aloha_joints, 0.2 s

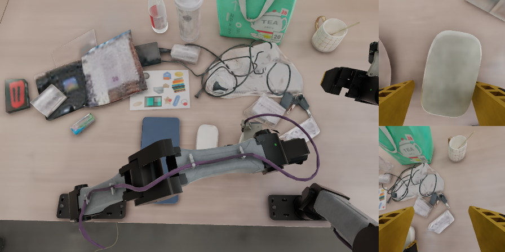R joints -22 68 60 -47 -17 -6, 304 -380 201, 62 6 -78, -12 -98 -17, 92. L joints -77 139 118 -66 -15 -76, 151 -149 24, 25 2 -97, 0 -100 -2, 90. Camera -1 5 752, 32 2 -95, 1 -100 -2
[-1.338, 2.434, 2.064, -1.158, -0.255, -1.335, 0.97, -0.377, 1.188, 1.053, -0.812, -0.292, -0.104, 0.99]

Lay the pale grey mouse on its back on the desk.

[-1.348, 2.435, 2.138, -1.227, -0.251, -1.344, 0.97, -0.377, 1.188, 1.053, -0.812, -0.292, -0.104, 1.00]
